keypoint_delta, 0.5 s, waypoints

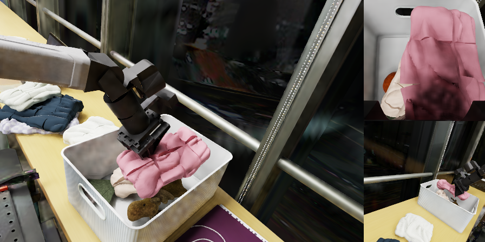R -22 385 461, 47 82 32, 70 -13 -71, 40. Camera 551, 10 48 87, 98 -21 0

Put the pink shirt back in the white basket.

R498533495516505462460515518
